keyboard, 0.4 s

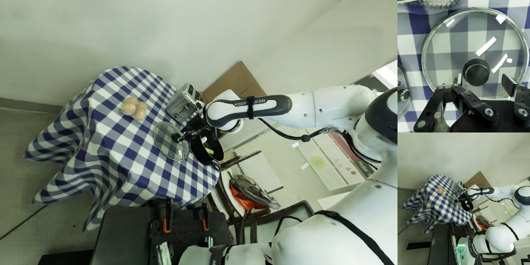R 279 391 517, -1 100 -2, -8 -2 -100, 72. Camera 461, 48 45 76, 68 -73 0

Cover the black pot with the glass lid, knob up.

> f7 x1
